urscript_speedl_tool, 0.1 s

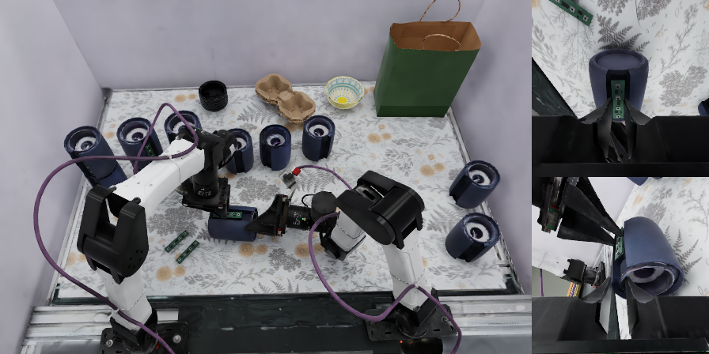R -61 869 416, -98 3 19, 12 86 50, 17. L -131 850 444, -11 99 -5, 12 7 99, 16. Camera 952, -2 84 54, 100 3 0

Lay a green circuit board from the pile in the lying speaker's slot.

speedl(in_tool([0.002, 0.004, -0.004, 0.00, 0.00, 0.00]), a=5) # right
rq_move(255) # right
speedl(in_tool([0.000, 0.000, 0.000, 0.00, 0.00, 0.00]), a=5) # left
rq_move(255) # left
